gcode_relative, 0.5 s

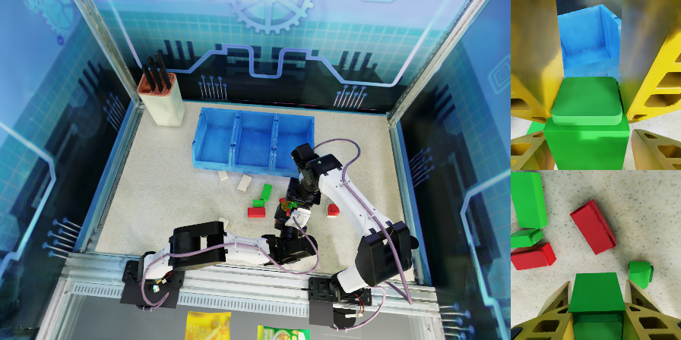R 252 -142 133, -2 18 -98, -15 -97 -18, 31. L 247 -137 99, 97 -10 -21, -14 -97 -20, 47. Camera -84 -30 980, 46 3 -89, 9 -100 1

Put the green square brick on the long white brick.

T1 G91 G1 X13.5 Y-25.0 Z18.5 A-2.6 B-0.7 C3.8 S0.0
T2 G91 G1 X-35.0 Y71.9 Z3.0 A2.0 B9.4 C-0.6 S48.1
